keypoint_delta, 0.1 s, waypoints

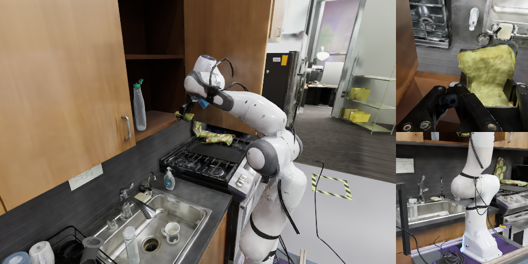R -75 301 1026, -36 87 34, -46 15 -87, 51. Camera 877, 0 36 93, 100 0 0

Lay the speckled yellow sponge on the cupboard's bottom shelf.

R484499508474503464511491534
